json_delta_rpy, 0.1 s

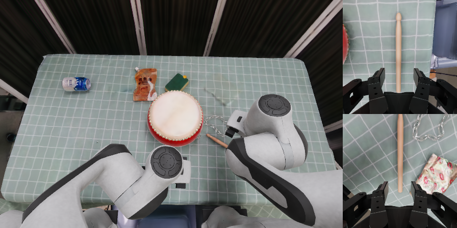R 281 -327 122, -9 -14 -99, 84 -55 1, 40. L 185 8 111, 1 12 -99, -100 9 0, 51. Camera 120 -35 856, 37 -2 -93, -1 -100 1

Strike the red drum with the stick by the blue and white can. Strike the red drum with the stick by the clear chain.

{"right": {"grip": 0.47}}
